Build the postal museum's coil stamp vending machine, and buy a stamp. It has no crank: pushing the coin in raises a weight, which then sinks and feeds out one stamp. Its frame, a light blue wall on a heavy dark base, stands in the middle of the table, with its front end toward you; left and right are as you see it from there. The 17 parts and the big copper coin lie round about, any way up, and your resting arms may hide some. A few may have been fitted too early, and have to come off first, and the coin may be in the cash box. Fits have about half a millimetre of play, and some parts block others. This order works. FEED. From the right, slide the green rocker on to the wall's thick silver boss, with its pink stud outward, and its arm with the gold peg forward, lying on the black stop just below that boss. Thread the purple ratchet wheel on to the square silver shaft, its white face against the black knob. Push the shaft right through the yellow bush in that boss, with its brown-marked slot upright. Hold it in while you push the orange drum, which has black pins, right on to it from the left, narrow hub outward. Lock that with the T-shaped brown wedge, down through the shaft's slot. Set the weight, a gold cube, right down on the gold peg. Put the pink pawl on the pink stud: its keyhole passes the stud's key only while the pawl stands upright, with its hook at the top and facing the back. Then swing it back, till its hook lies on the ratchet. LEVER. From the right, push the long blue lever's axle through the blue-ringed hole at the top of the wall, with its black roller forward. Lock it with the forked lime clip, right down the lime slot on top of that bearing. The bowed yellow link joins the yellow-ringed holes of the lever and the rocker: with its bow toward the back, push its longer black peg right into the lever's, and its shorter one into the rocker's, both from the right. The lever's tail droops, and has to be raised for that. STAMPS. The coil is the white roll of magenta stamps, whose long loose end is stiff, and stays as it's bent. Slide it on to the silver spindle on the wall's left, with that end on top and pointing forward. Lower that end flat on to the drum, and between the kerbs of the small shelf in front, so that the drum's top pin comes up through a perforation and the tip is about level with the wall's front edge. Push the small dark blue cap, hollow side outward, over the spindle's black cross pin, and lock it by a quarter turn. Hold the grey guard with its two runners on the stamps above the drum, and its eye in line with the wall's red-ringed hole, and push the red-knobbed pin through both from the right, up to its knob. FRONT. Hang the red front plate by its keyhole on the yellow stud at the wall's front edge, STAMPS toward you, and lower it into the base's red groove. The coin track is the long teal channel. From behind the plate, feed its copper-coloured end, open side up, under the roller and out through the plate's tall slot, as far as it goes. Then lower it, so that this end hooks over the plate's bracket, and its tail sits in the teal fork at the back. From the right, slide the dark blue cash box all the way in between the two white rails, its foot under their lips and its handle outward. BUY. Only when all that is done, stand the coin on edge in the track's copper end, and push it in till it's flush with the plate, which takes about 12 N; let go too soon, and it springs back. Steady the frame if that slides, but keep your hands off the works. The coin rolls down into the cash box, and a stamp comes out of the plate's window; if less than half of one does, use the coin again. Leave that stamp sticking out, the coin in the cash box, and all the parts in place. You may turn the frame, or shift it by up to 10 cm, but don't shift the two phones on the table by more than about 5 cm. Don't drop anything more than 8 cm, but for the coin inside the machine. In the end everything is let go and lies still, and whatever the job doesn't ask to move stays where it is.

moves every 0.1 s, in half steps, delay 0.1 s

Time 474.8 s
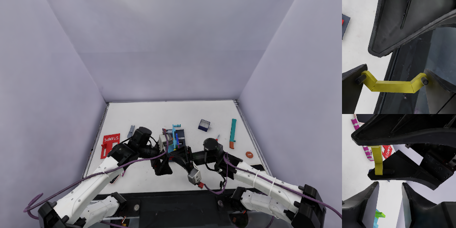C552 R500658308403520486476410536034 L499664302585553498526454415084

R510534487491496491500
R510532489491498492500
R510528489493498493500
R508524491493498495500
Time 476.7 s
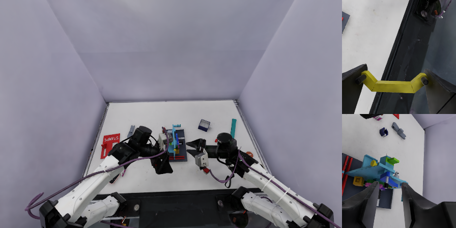C552 R520661324406530519490427568034 L499664304585553499532448421084

R629472579450598510500 L492514501408446507490
R635472570451600516500 L494516501404444507490
R637466556454600521500 L493514505402442507490
R640464547457600526500 L493512507400440506490
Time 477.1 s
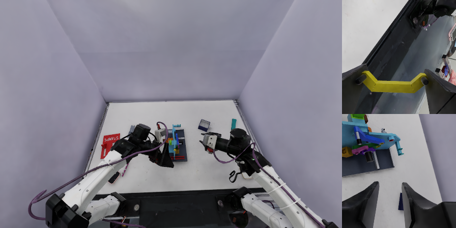C552 R540657336422535552528444578034 L498666306583556500550425457084

R641462531463602530500 L492512509400440506490
R643462521466602533500 L494512511400440506490
R641462504472602536500 L494512515400440506490
R642458496478602539500 L493512517400438504490
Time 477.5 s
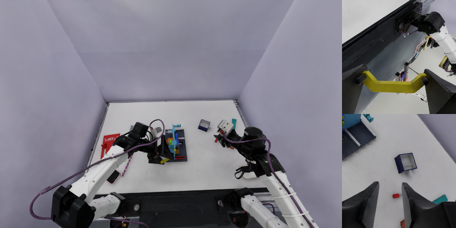C552 R560653341449538577568464563034 L497668310581559499558419508084

R640458484483604542500 L491512521400438504490
R638456473487604542500 L488512522400438504490
R625454465494596539500 L486516524400438504490
R616452462500590536500 L485518528400438504490
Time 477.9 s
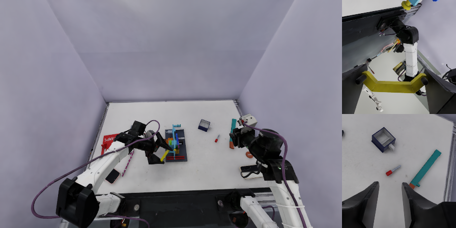C552 R581649338483540590595483526034 L495670316580560499550434556084

R593456466505574529500 L486518526406442503490
R576458470509560522500 L484520524413446502490
R547466483508540513500 L485518518429456501490
R530468493507524507500 L486516512441464501490
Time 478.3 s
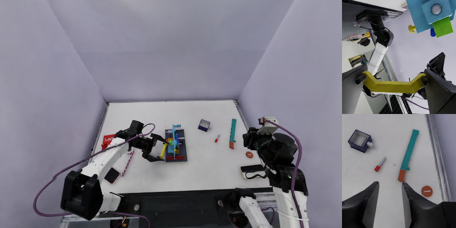C552 R593644332508539592600496493034 L493673322579561498531463588084

R516476501506514503500 L492512501458478499490
R514476502506510501500 L495510491470488499490
R514474504506510499500 L498510486478494498490
R514474504506510499500 L498508486482496499490
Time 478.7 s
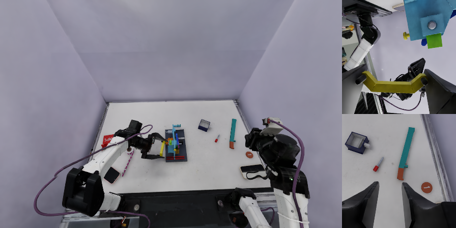C552 R595644331512539591599499488034 L492673325579561498521476595084

R511476506506508499500 L498508486484498499490
R507486505504504499500 L499508484484498499490
R503494505 L498508486486498500490
R501496504 L498508488490498500490
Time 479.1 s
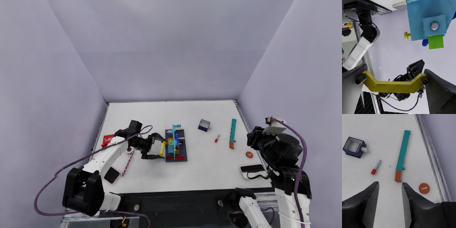C552 R596641331515537592599499484034 L492673324580561496520480596084

R499496504 L498508489494500501490
R499494504 L497508493
R499496504 L499504496
R500496502
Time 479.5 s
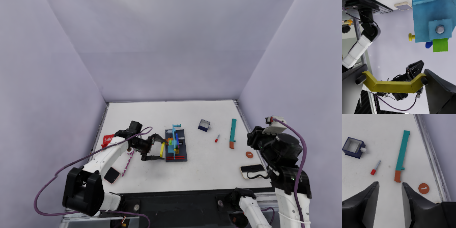C552 R596641332516537592599499484034 L492674323579561494519484597084

hold
hold
hold
hold
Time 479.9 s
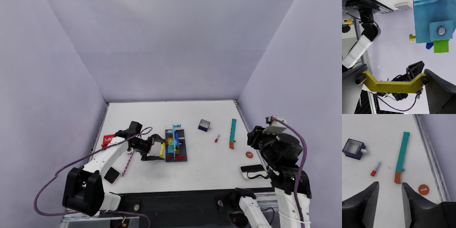C552 R597641332516536592599499484034 L492674323579561494519484597084

R479494517505480485500
R458488532509462467500
R428492547514442450500
R402502555514428439500
R384516552517422434500
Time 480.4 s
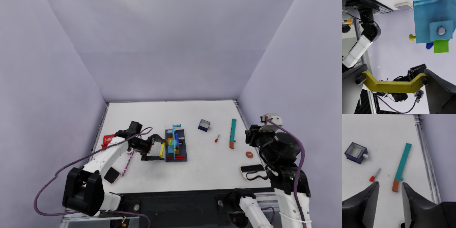C552 R591638336506529595599486498034 L492674323579561494519484597084

R379512547521422432500
R372510538531422432505
R368502529537424433505
R361504520545426432505
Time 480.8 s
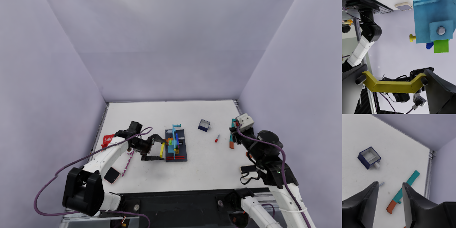C552 R573640342476523594584457532037 L492674323579561494519484597084

R356504515551428433500
R351512505557432434500
R349516496563434437500
R345520479570440440500
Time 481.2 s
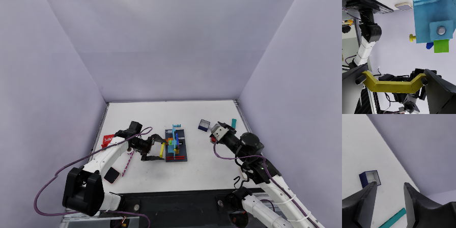C552 R551642344449516584551427545040 L492674323579561494519484597084

R345522467576442443500
R349532445579448448500
R357532432585452453500
R372542413584456459500
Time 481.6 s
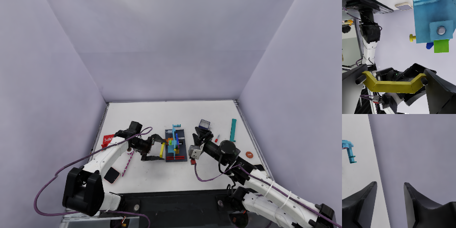C552 R525651338426511566514406532040 L492674323579561494519484597084

R384548400581460462500
R408544404570466471500
R423538411556470479500
R441528452539484486500
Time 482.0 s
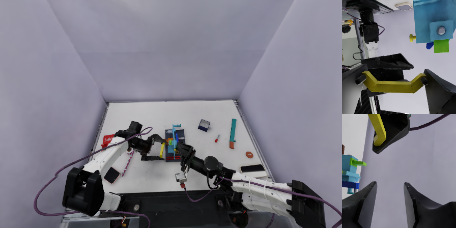C552 R505663323413510548489401501040 L492674323579561494519484597084

R448522484524492492500
R469512501513500496500
R483496503508500499500
R492474497509500506500
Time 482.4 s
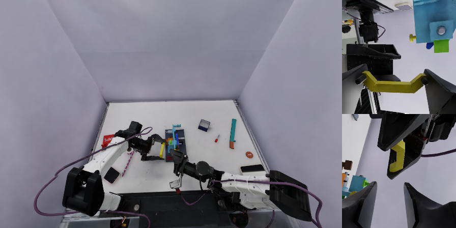C552 R498670319411512544482402490040 L492674323579561494519484597084

R495474495507500507500
R497482495505500505500
R497488493
R497492493
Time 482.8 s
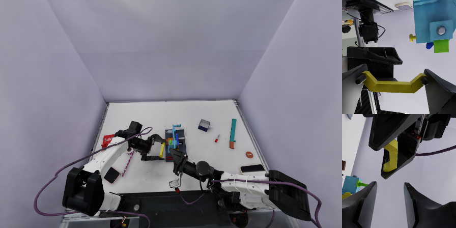C552 R497668320411509544484402488040 L492674323579561494519484597084

R497494495
hold
hold
hold
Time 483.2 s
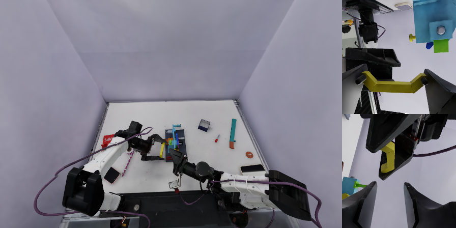C552 R497667319411508544485402487040 L492674323579561494519484597084

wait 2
R487502508
R473504516
R464506521
R471512520
R477510517
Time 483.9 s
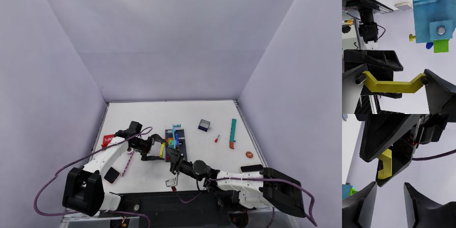C552 R493667321411508544485402487040 L492674323579561494519484597084

R482506513
R480506511
R482508511
R482510511
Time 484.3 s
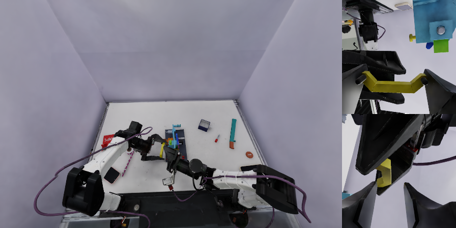C552 R490667322411507544485402486040 L492674323579561494519484597084

R484512512
R486510510
R493510507
R497510506
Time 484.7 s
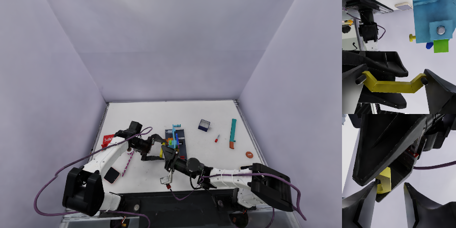C552 R487667323411507544485402486040 L492674323579561494519484597084

R499510504
R499510504
R499510504
R499510504
R501508504
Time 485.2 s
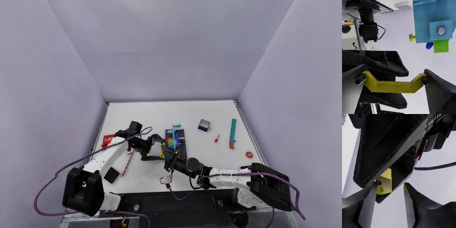C552 R487667324411507544485402486040 L492674323579561494519484597084

R502504502
hold
hold
R500500500500502500460
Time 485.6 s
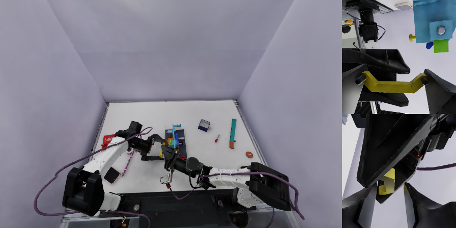C552 R487668324411508544485402487040 L492674323579561494519484597084

R500500500500502500460
R500500500500502500474
R500500500500500502491
R500498498500500502491
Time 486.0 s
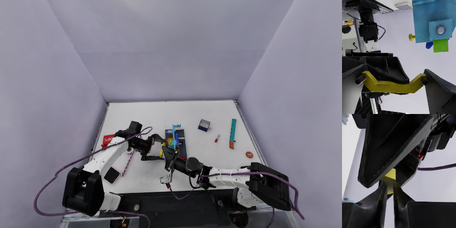C552 R487668324411508544484402487010 L492674323579560495519483597084

R498500498500500502491
hold
hold
hold
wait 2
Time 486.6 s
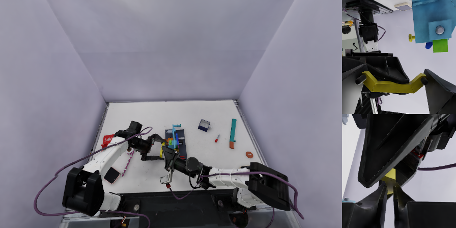C552 R487668324411508544485402487010 L491674323579561495519483597084

hold
L500500500
L500500500500500498514
L500500500500500498511
L500500500500500498509
R502506500
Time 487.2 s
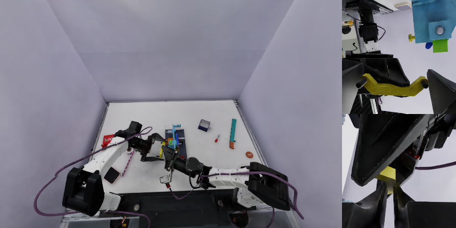C552 R487667324411506544486402486010 L491674323579561495519483597094

R502510500
R502510500
R502510500
R502510500
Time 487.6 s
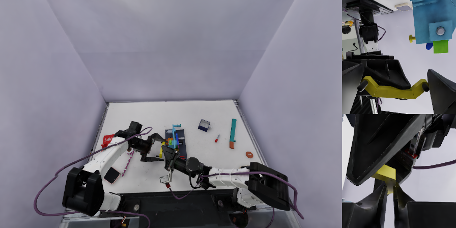C552 R487667324411505544487402486010 L491675323579561495519483597094

R502510500 L492492499498500500500
R502508500 L485486495
R502506498 L472478496
L464468496
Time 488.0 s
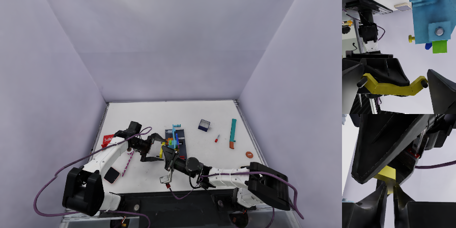C552 R487668324411507544485402487010 L490675323579561495519484597094

L460456500
L459450504506504499500
L472460500506506499500
L485476494502506498500
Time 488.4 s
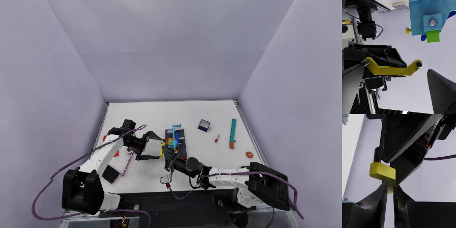C552 R487669324411508544485402487010 L484670325579561497517483597094

L496486489500506500500
L499488494
L500488498
L500488498
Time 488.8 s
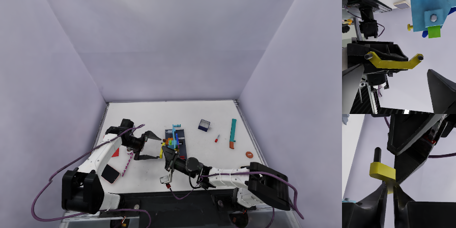C552 R487669324411508544485402487010 L483669324579561496518483597094

L500490500
L500494500
hold
hold
